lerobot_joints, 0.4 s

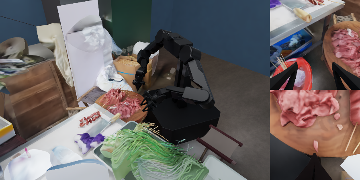R joints -19 41 67 -116 -36 -28 67, 277 -133 59, 24 19 -95, 61 -79 -1, 0. L joints 27 -63 -66 125 62 49 -17, 391 265 190, 80 -15 -58, -19 -98 -1, 67. Camera 843 1303 1116, -29 -77 -56, -94 35 0
{"right_j1.pos": -19.0, "right_j2.pos": 40.6, "right_j3.pos": 66.9, "right_j4.pos": -116.3, "right_j5.pos": -35.6, "right_j6.pos": -28.3, "right_j7.pos": 67.1, "right_grip.pos": 0, "left_j1.pos": 26.8, "left_j2.pos": -63.4, "left_j3.pos": -65.7, "left_j4.pos": 125.2, "left_j5.pos": 62.5, "left_j6.pos": 48.8, "left_j7.pos": -17.3, "left_grip.pos": 67}

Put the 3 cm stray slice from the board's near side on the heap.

{"right_j1.pos": -18.3, "right_j2.pos": 39.7, "right_j3.pos": 67.5, "right_j4.pos": -112.0, "right_j5.pos": -36.1, "right_j6.pos": -26.5, "right_j7.pos": 63.2, "right_grip.pos": 34, "left_j1.pos": 26.8, "left_j2.pos": -63.4, "left_j3.pos": -65.7, "left_j4.pos": 125.2, "left_j5.pos": 62.5, "left_j6.pos": 48.8, "left_j7.pos": -17.3, "left_grip.pos": 68}
